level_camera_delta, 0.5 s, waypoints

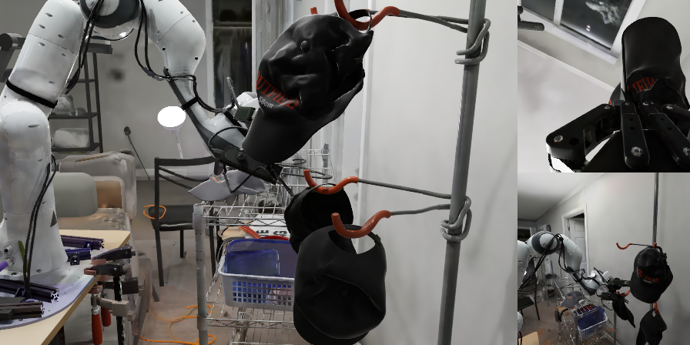R 6 111 919, -10 -35 -93, 92 33 -22, 4. Camera 417, 0 23 97, 100 0 0

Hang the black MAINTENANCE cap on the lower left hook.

R502515500503502497496
